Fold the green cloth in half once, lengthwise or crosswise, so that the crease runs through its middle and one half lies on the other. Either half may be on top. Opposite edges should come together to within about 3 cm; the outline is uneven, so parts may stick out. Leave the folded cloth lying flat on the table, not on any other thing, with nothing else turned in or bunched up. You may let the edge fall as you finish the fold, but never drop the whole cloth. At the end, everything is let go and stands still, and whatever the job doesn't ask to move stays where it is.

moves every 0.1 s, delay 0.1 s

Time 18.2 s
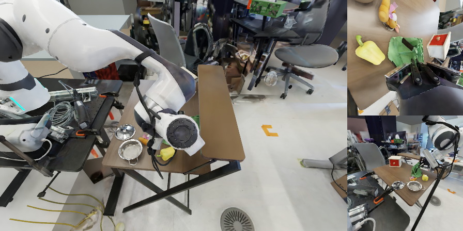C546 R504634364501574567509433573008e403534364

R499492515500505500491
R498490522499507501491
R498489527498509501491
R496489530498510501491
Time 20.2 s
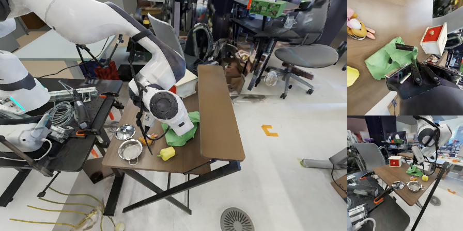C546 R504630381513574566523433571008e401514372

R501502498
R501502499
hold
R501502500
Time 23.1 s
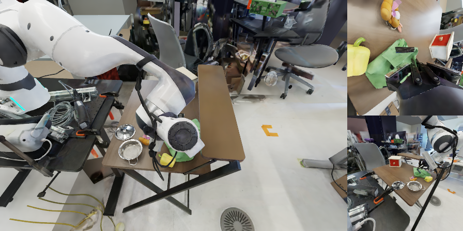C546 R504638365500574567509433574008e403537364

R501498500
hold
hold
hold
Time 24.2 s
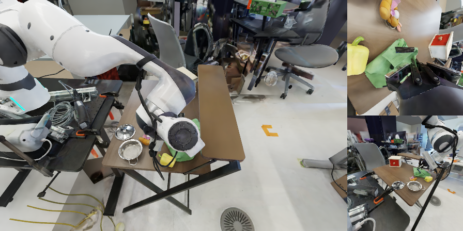C546 R504637365501574567509433574008e403537364

R487454517500495501491
R480452524499495501491
R472457533499495502491
R466463539499494502491
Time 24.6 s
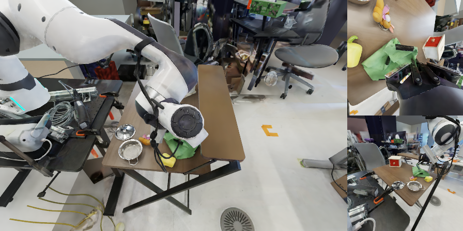C546 R504626368499573568505432573008e403529366

R465472544499494501491
R466479547498493501491
R469486549498495500491
R473490549497497500491
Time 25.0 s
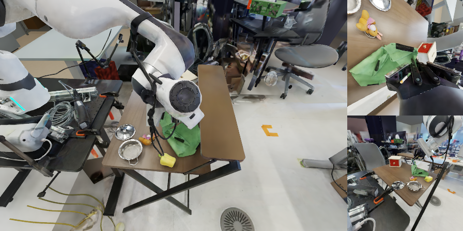C546 R498617380493572569501431573008e401515370

R476493548497500499491
R479494547498503499491
R482495546498506499491
R484495545498507500491
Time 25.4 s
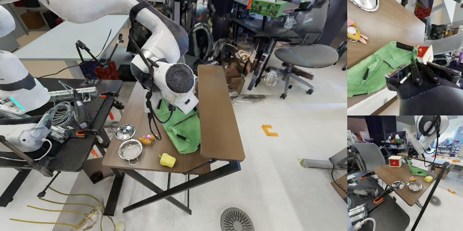C546 R495615394492572568500431573008e399506376

R486496545497510500491
R488496546497513501491
R489496544497515501491
R489496542497516501491
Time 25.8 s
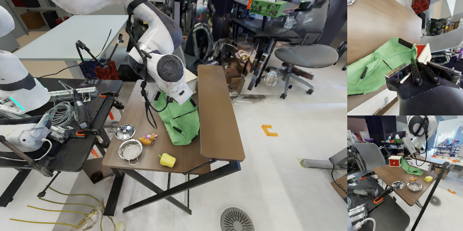C546 R494615406499572569505431572008e397500381

R488496533497514501491
R488496526497512502491
R488496515497508502491
R489496508497505502491
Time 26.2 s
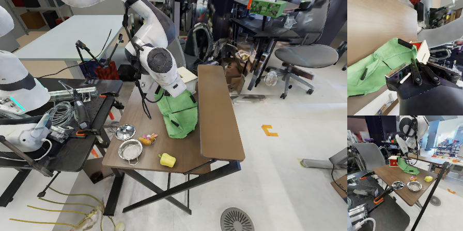C546 R494615416506572569514431571008e395496384

R490496504497504501491
R491496502497503501491
R491497503497503501491
R492497503497503501491
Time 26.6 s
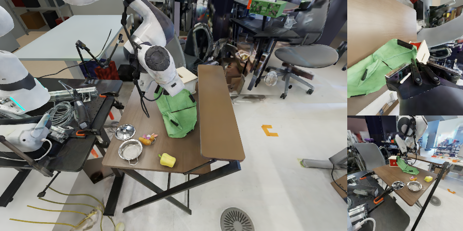C546 R494615417507573568515431571008e394494385

R492497504498502501491
R493498503
R495499501
R498501499
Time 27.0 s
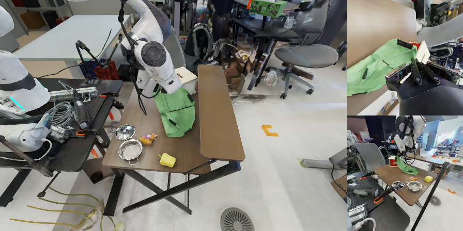C546 R492614418508574567517433572008e393492386

hold
R501502499
R502501499
R502501499
R502501499
R502501499
R502501499
R502501499
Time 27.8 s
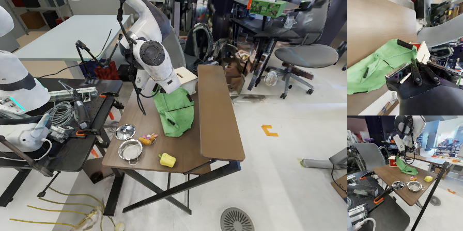C546 R491614418508574567518433572008e392492386

R502501500
R502501500
R502501501
R502501501
R503499498503499501491
R505498494506499502491
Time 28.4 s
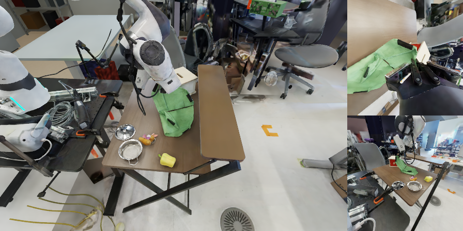C546 R492614417508574567517433572008e392492385

R508495484513498505491
R511493475519497506491
R516495466522499507491
R519499460524501507491
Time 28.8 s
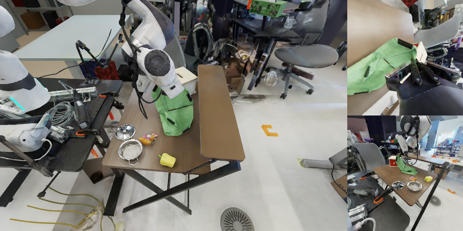C546 R493612413504567574519426565008e394496380

R520503461523503505491
R521505465522504504491
R520508470520504503491
R519510474518504502491
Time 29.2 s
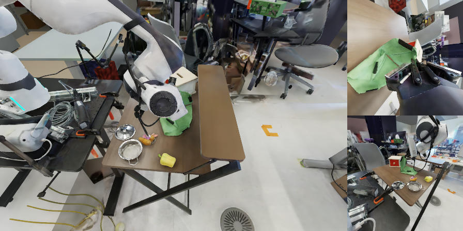C546 R495613399504551586525416548008e398509369

R517509482515503501491
R515507488512503500491
R512502497508502500491
R510498502505501500491
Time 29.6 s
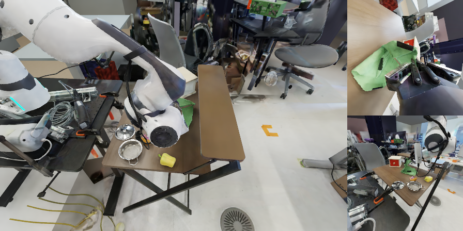C546 R498617391506540591528411537008e399521362

R508494506504500499491
R507492507503500499491
R505493506503500500491
R504495506503500500491
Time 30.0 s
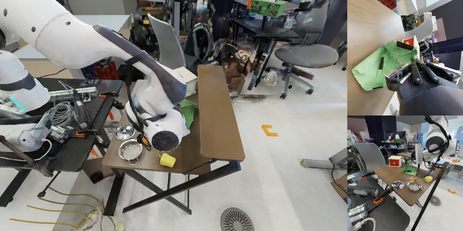C546 R499617391507538592528411535008e400524361

R503497505
R502500504
R501501503
hold
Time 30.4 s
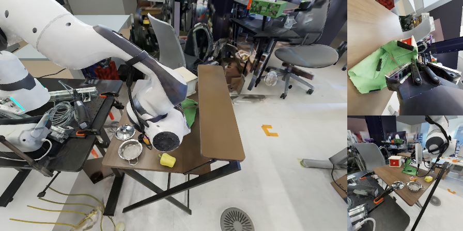C546 R500616392507536593528410533008e400525361

hold
hold
R499500498
R499500498
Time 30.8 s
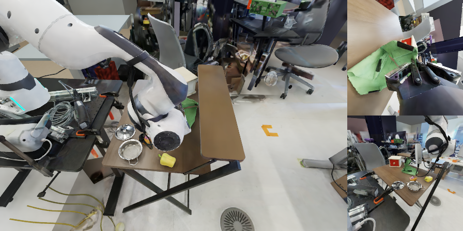C546 R500616392507536593528410533008e400525361

hold
hold
hold
hold
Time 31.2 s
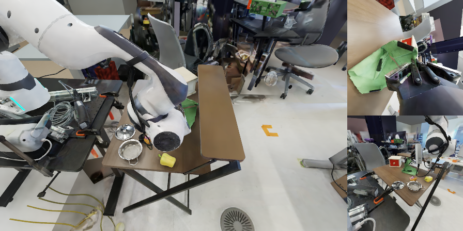C546 R500616392507536593528410533008e400526361

hold
R501502496
R502504491500501502491
R504512483501502502491
R505519476502503502491
R505526474502503501491
R504530473503503500491
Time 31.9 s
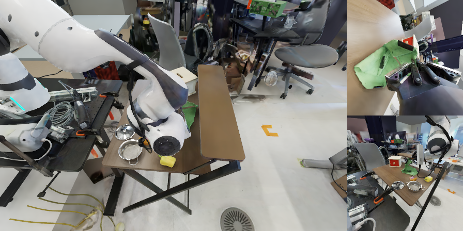C546 R501619388507537593531411533008e400529361

R503530476502502499491
R503529478501500499491
R503526479498498496491
R502523479495495495491
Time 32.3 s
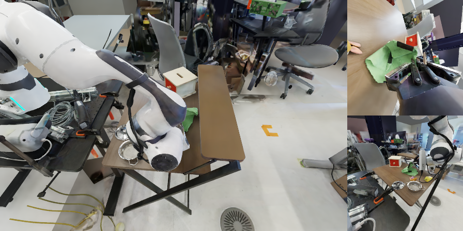C546 R501627382509536593531410531008e400538359

R501520478491493491491
R501518477488491488491
R500516479486490486491
R500515482486490486491
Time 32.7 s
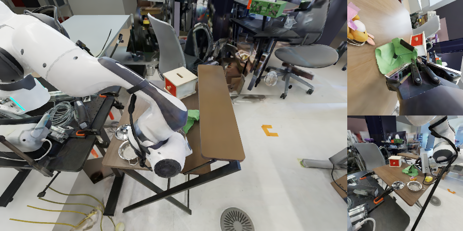C546 R501631377507542591524411539008e401544359

R500514488489493489491
R500513492492496492491
R500510494495498495491
R499508494496498496491
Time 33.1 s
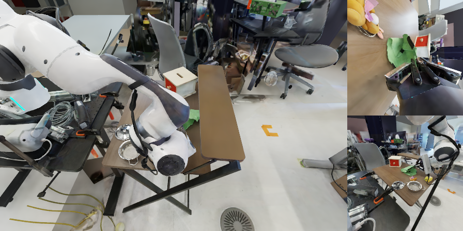C546 R501633374505548588514413547008e401544359

R499507494496499497491
R499507494496499497491
R499505495497499498491
R499502498
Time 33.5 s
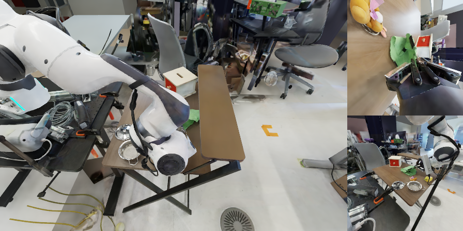C546 R501634373505550586512414550008e401544359

hold
hold
hold
R499498501
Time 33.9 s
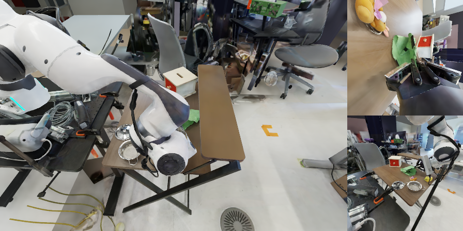C546 R501635372505552586511415551008e401544359

R499498501
R500498501
R500498501
hold
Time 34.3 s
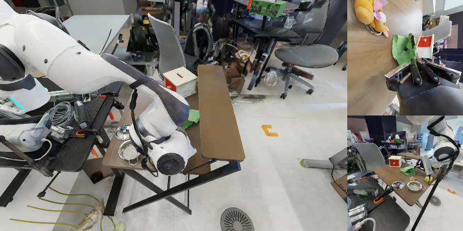C546 R501635373505551586511415551008e401544359

hold
hold
hold
hold
R500500499501501500522
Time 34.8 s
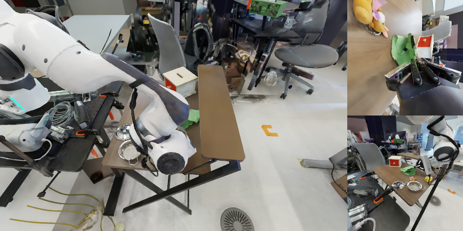C546 R501635373505551586511414551008e401543359

R500500499501501500522
R500500499500500500522
R501500500500500500513
hold
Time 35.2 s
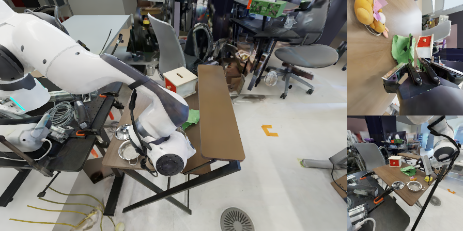C546 R501635373505551586511414550029e401543359

hold
hold
hold
hold
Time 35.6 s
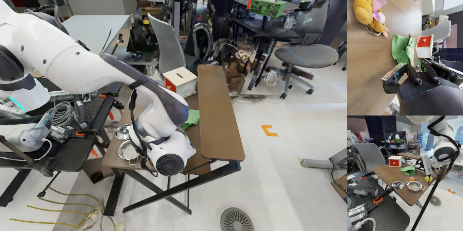C546 R501635373505551586511414550031e401543359

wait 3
R501495499
R501490498499501500500
R501478493495502502506
R500468489491504503506
R495460480481508507516
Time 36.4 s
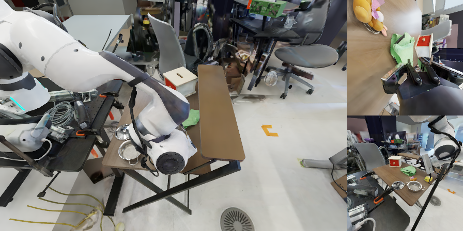C546 R502632372506552585510415551034e401540360

R489456473472512511511
R481459468464515514519
R475462467461517515510
R469474461460518515520
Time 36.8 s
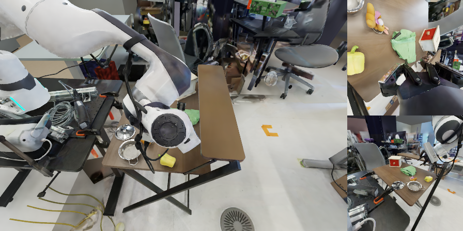C546 R505621362510573567522432570053e400520364

R466486456460519515511
R465500447462520514521
R466509441463519513512
R470516443469517510518
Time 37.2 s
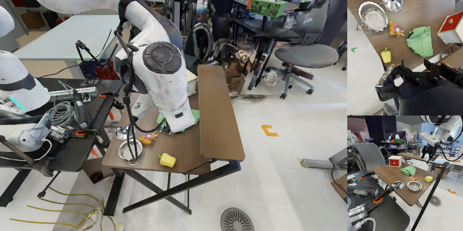C546 R499615348507595530542470585073e397502377

R474520447475514508509
R480518460483511506509
R486516469488508505500
R492512481492506503500
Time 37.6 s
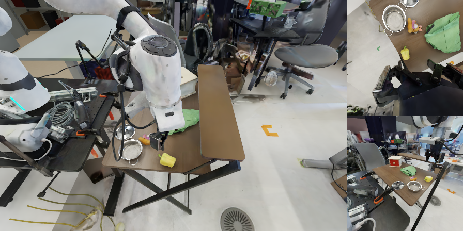C546 R493619334502600506554494584087e397500383

R496509489495504502500
R498506494497503501500
R498505496498502501500
R498505496498502501500
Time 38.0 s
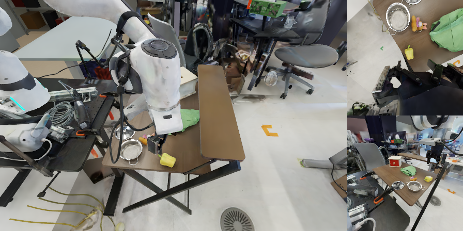C546 R492621331500600502556498583088e398501383

R498505496498502501500
R498504496
R499504498
R499502499
hold
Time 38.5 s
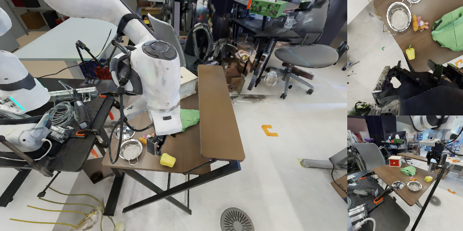C546 R491622330500600501557500582088e399502384

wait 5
R501503500500498500500
R501507501500495500500
R502520501500489500493
R503532501501483500493
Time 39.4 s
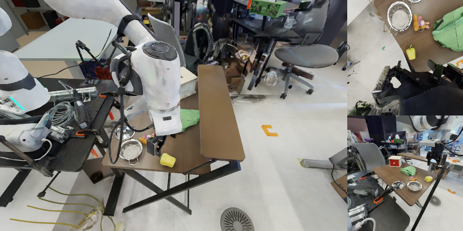C546 R491623330499600500556501583088e399502384

R504543502501482500488
R505549500502484499495
R506546498502489499493
R508540497502493499500
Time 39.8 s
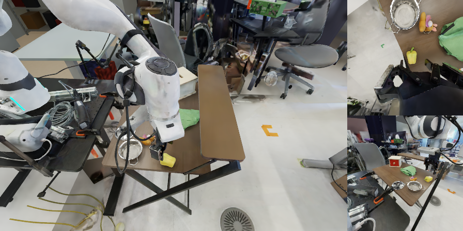C546 R490634331498600499544502590075e401507383

R509534497502495498495
R510532498502496498500
R510527498502497498500
R510523498503497498500
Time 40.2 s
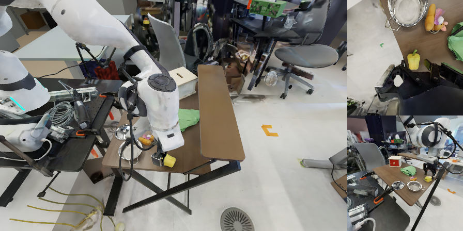C546 R489644331498600498541503591070e404513382

R510515498503498498460
R509509498503498498460
R509504499503498498460
R509502500503498498460
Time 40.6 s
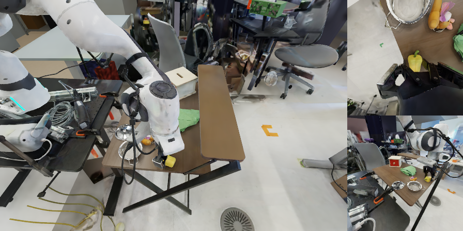C546 R490648331498600498540503591053e405517381

R508502500503498498460
R507503500503498498460
R505503499503499499460
R504503499502499499460
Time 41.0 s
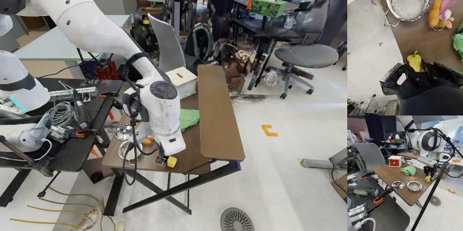C546 R491648331499600499539502592041e405517380

R502503501
R500503502
R499503503
R499503503
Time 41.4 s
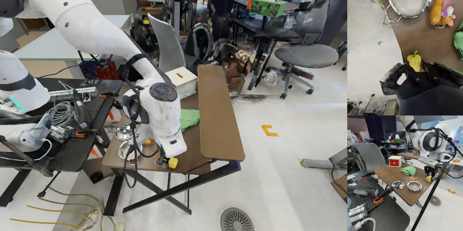C546 R492648330500600499539500592041e405518379

R498503503
R498503503
R498503503
R498503503
R498503503
R497503502
R497503502
R497503502
R497503502
R497503502
R497503502
R497502502
R497502502
R497497503500498501490
R497491503500495501490
R496489507500484501490
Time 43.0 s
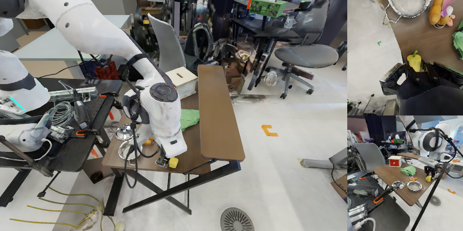C546 R493648330500600500538500593041e405518379

R495487510500473501490
R493487513500464501490
R490487514500459501490
R488487513500456500490
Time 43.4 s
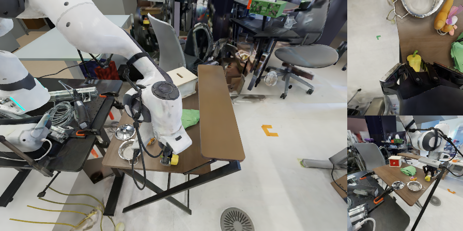C546 R493648333500600500512500599041e405518378

R486487513500454500490
R486490512499459499490
R487493510499463499490
R489497508498474499490
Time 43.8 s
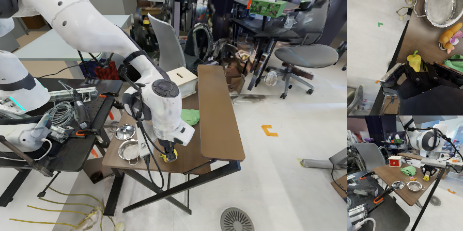C546 R492648336499600502470498595040e403516376

R490501506499482499490
R491501505499490499490
R491501504499494499490
R491501504498497499490
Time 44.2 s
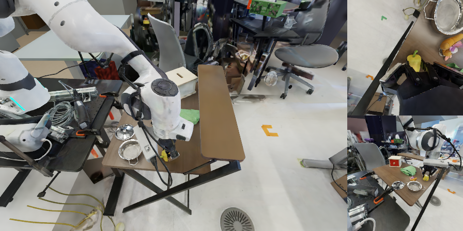C546 R491648337499600502454498589040e403515375

R491501504498497499490
R491501504498498499490
R491501504
R491501504
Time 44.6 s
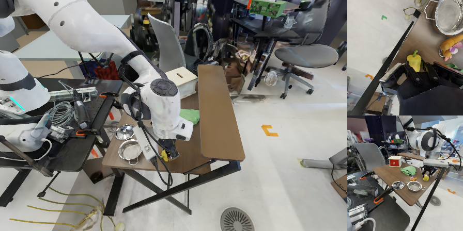C546 R491648337499600502453498588040e403515375

R491501504
R491501504
R491501504
R491501504
R491501504
R491501504
R491501504498498500526
R491501504498498500526
R491501504498498500526
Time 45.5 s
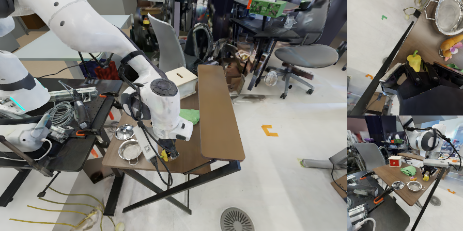C546 R491649337499600502453498588043e403515375

R493499502498498499520
R497494498498499498511
R499490496
R499489497
